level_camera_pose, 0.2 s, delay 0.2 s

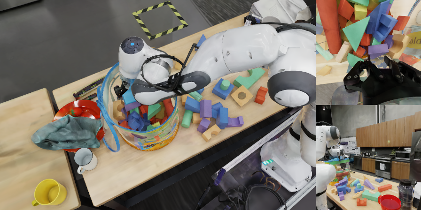R -113 896 495, -11 99 3, -92 -9 -38, 55. Camera 1030, 0 89 45, 100 0 0
R472724374489599503408491462055

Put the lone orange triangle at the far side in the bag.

R477692372490600503406492466054
